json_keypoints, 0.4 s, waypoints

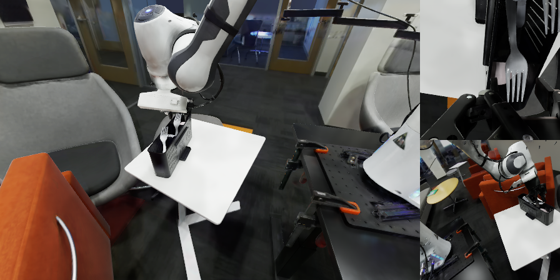R 641 -154 129, 2 -36 -93, 100 4 0, 48. Camera 423 393 469, 13 -78 -61, -98 -19 3
{"arm": {"points": [638.6, -110.9, 241.0, 606.6, -155.4, 128.9, 674.9, -152.4, 129.1]}}

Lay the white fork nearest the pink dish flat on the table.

{"arm": {"points": [636.6, -110.2, 241.9, 626.9, -153.8, 129.9, 650.7, -152.7, 129.9]}}
